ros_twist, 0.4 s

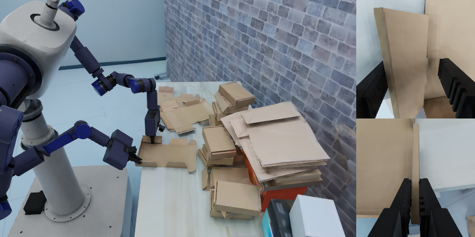R 322 -134 40, 72 -2 -70, -15 -98 -12, 6. L 383 18 25, -3 -18 -98, -15 -97 18, 38. Camera 441 -903 867, 5 79 -62, 100 -7 0

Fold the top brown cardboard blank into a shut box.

right_twist: {linear: {x: 0.000, y: 0.000, z: 0.000}, angular: {x: 0.00, y: 0.00, z: 0.00}}
right_gripper: {position: 0.000}
left_twist: {linear: {x: -0.009, y: -0.020, z: -0.020}, angular: {x: 0.19, y: -0.02, z: -0.01}}
left_gripper: {position: 0.000}
